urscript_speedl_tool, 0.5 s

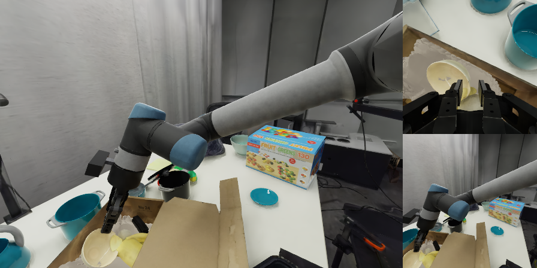R -238 334 313, -39 89 -23, -34 9 94, 24. Camera 444, -1 33 94, 100 2 0

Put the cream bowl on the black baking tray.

speedl(in_tool([0.000, -0.001, -0.001, 0.00, 0.00, -0.01]), a=5)
rq_move(255)
